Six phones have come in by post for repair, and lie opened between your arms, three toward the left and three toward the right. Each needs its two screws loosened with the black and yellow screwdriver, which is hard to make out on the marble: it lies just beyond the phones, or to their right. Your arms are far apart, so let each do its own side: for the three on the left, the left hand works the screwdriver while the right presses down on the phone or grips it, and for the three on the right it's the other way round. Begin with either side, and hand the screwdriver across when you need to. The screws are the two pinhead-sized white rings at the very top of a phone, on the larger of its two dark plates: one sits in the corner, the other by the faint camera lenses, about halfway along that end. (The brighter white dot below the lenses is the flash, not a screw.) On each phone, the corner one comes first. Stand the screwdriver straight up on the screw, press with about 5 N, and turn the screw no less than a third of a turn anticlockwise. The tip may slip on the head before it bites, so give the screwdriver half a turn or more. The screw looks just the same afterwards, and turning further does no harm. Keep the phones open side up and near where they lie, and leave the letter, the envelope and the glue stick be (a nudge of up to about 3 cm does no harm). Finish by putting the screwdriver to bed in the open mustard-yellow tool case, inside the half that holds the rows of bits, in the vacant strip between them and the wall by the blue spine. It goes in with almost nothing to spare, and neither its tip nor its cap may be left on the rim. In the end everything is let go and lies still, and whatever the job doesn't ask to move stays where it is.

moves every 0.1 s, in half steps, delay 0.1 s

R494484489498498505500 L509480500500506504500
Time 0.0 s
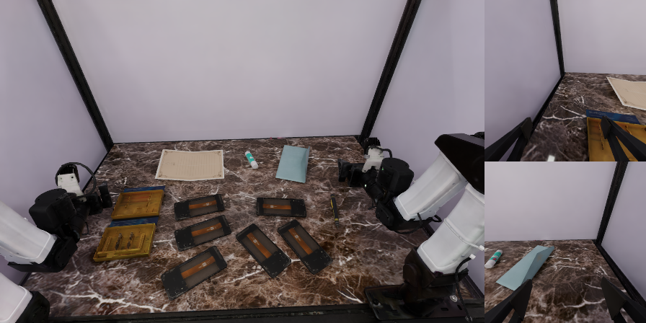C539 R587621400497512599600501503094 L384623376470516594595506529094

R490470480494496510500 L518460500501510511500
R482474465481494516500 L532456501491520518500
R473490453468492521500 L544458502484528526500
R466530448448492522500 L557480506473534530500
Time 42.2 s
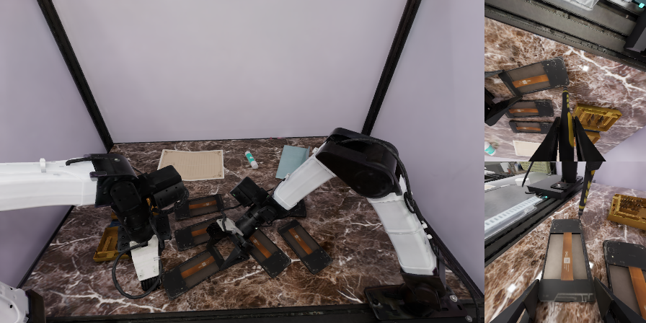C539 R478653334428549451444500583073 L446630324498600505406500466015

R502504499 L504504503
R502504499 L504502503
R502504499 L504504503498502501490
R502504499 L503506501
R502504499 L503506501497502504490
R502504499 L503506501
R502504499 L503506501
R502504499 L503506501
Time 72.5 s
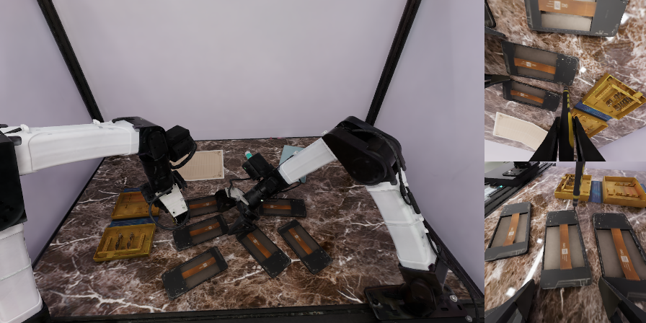C539 R483653363423557471466503594087 L447629357498600506420501440015

R465450493507482530500
R465450493507482530500
R465448493507482530500
R466450495506484529500
R469450496505486527500
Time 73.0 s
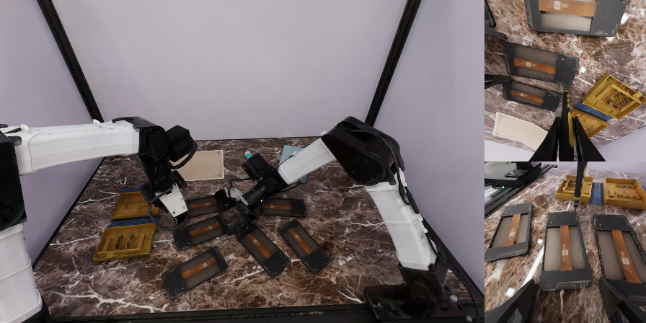C539 R482653363423556469464502593087 L447629357498600506420501440015

R472452499506488524500
R479458504506492520500
R488470504503496514500
R495482503502498508500
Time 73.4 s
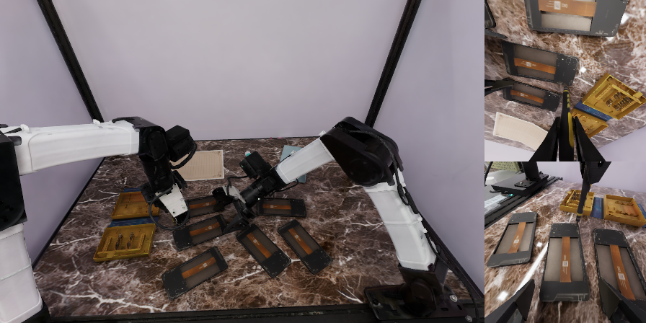C539 R479649362420550466459497591087 L447629357498600506420501440015

R499488503
R502494504
R502496504
R504498503
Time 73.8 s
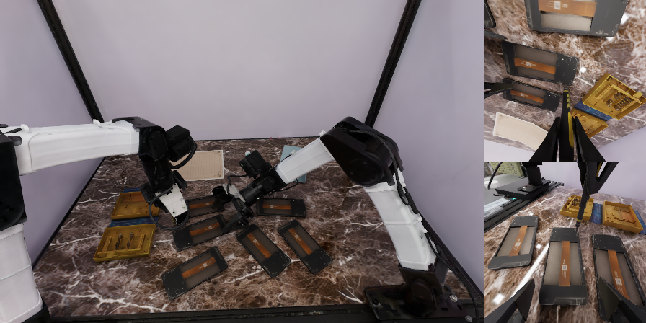C539 R478647362419547465458495591087 L447629357498600506420501440015

R504498503
R504498503
R503498501
R503498501
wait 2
R503504501 L497498499
R505510502498502496500 L495498498
R507518501 L492496497
R508526498495502494500 L489494497500498500490
R509534495494502492500 L491494496
R511540494494502492500 L491494496
R511542494494502492500 L491494496
R512546494493502490500 L491494496
R512552494490502489500 L491494496
R512552494490502489500 L491494496
R512554494490502489500 L491494496
R512552494490502489500 L493494495
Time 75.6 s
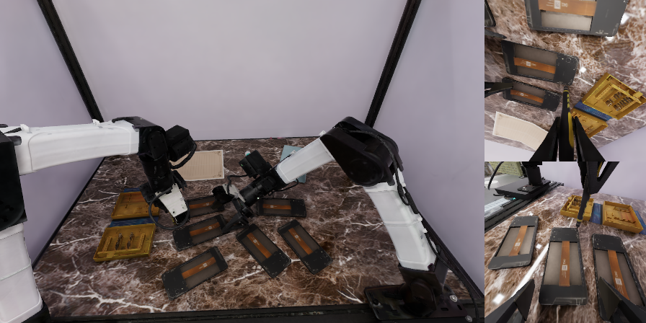C539 R478647362419547465458496591087 L447629357498600506420501440015

R512550494493502490500 L495496494
R512548494493502490500 L497500495
R512548494493502490500 L498502496
R512548494493502490500 L499504498
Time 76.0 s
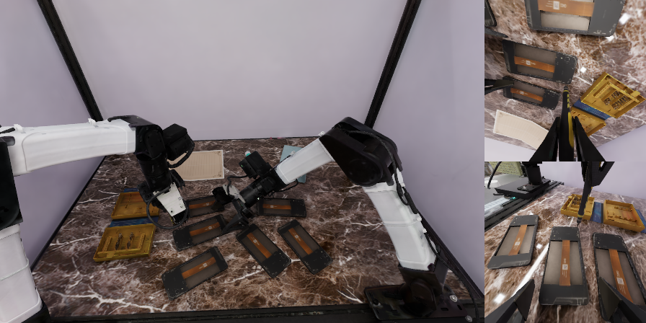C539 R478648362419548465458496591087 L446628357498600506420502440015

R512548494493502490500
R511542494494502492500
R506528499495502494495
R502512504498502496495
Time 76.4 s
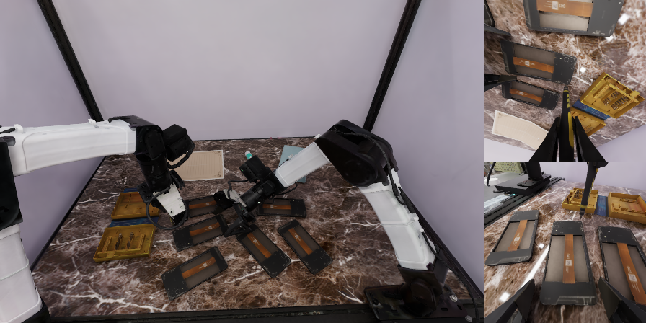C539 R479652361420548463458500591087 L446628357498600506420502440015

R503510505498502496492
R501508506501502497495
R501508506501502497481
R501506506501502497484
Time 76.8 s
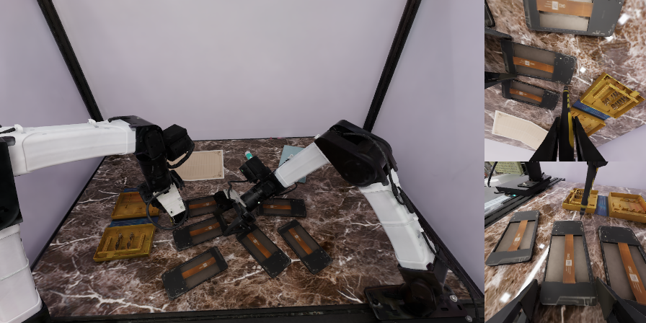C539 R479652361420548463458500591076 L446628357498600506420502440015

R502506504500500496490
R502506504500500496490
R502506504500500496490
R502506504
R501506502
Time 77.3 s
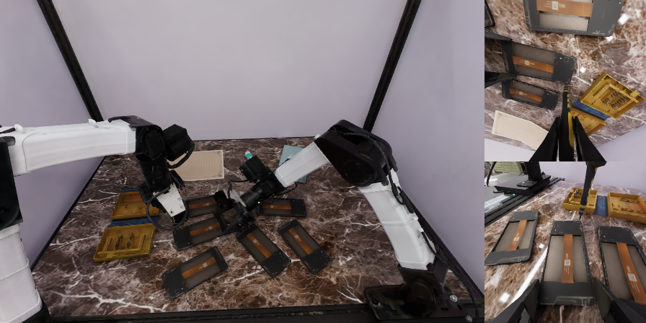C539 R479652361420548463458500591073 L446628357498600506420501440015

R503506501
R503506501
R503506501
R501506502
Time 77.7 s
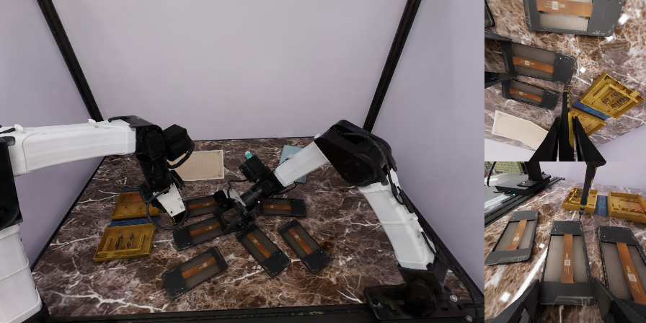C539 R479652361421548463458500591073 L446628357498600506420501440015

R501504502
R501504502
R501504502
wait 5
L501502502
L500504504
L500506504
L500508504499500503490
L500510504
L499512503
L499510503496500502490
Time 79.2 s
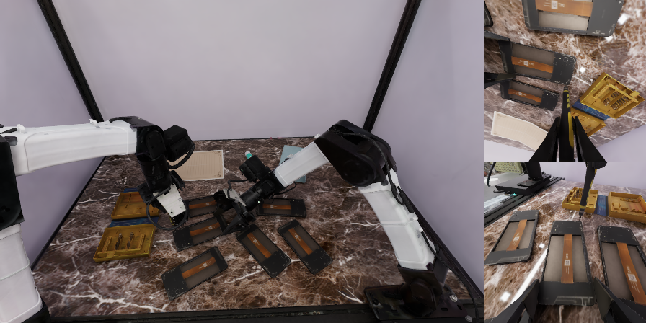C539 R479652361421548463458500591073 L446629357497600505420501440015

L499508503
L499508503
L500508504
L500508504498500501490
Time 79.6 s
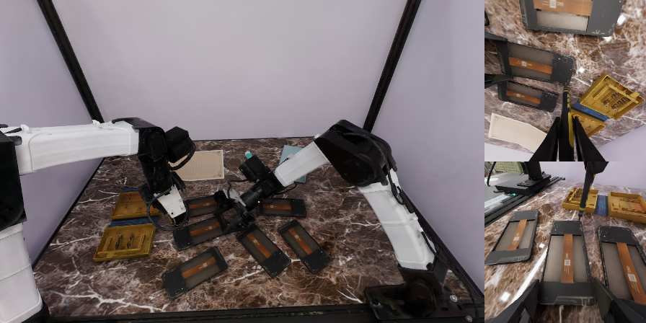C539 R479652361421548463458500591073 L446630357496600504420500440015

L500510504
L499510503
L500506504
L499506503
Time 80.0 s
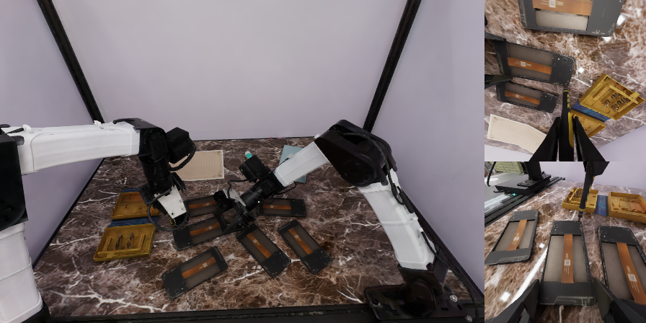C539 R479652361421548463458500591073 L446630357496600504420499440015

L499506503
L499506503
L499506503
L499506503
L499506503
L501506502
L501504502
L501504502
L500504500
L500504500
L500504500
L500504500
L500510500
L500516500
L500518500
L500522500
L499522498500456500490
L499522498502410499490
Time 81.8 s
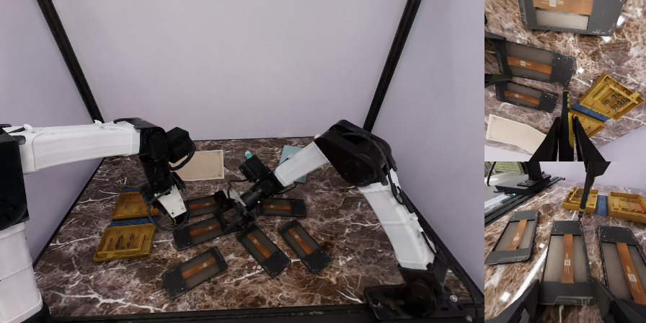C539 R479652361421548463458500591073 L446630357496600503421499438015

L496522493498400501490
L495522487496408505490
L498520488497392504490
L499520489499372503490
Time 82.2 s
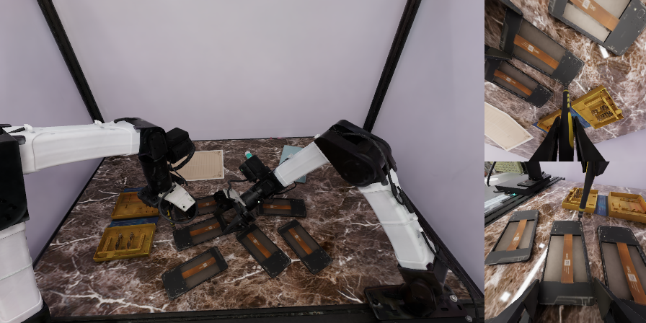C539 R479652361421548463458500591073 L446630356495600502451499413015

L499520489501350502490
L502520490504340503490
L505520488498364501490
L511520486494390501490
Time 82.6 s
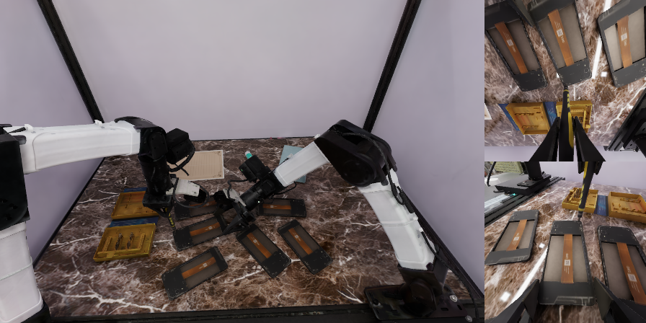C539 R479652361421548463458500591073 L446630355494600499514500401015

L511522487496384500490
L511520490497368504490
L509520491500348504490
L510520493501340506490
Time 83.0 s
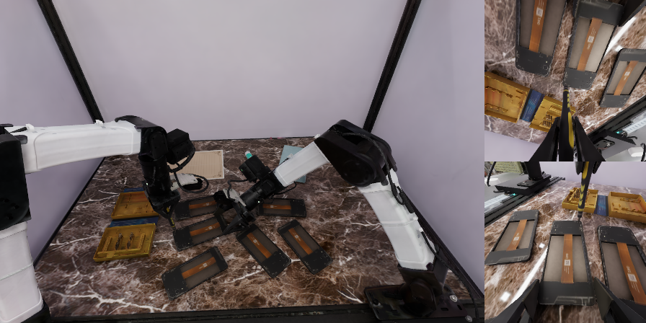C539 R479652361421548463458500591073 L446630355496600496565500424015

L515520494499364503490
L520520494498390496490
L518520495498384501490
L517522498499368503490
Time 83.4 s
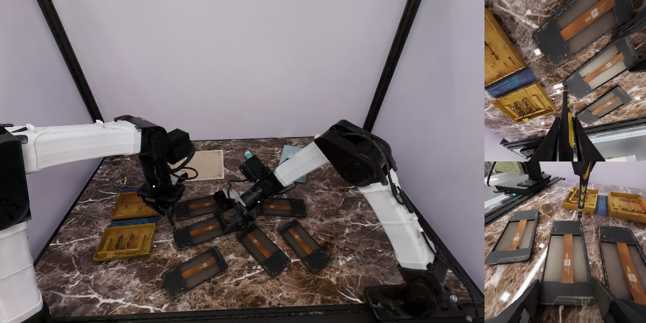C539 R479652361421548463458500591073 L448630355498600494597500476015

L513520500498350505490
L511522499499340507490
L515520503501364502490
L515520508502390499490
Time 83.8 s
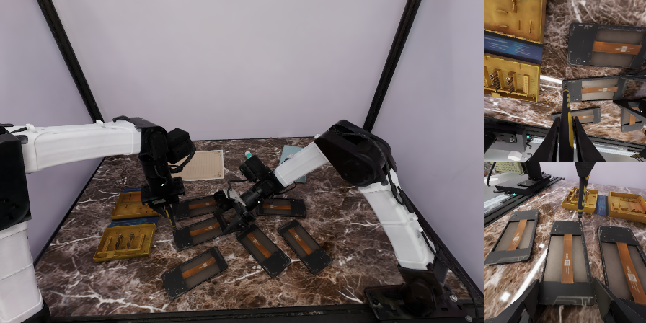C539 R479652361421548463458500591073 L449631355502600494591501541015

L513520507503386501490
L512522505501368502490
L509496504501396502490
L508470503502430499490
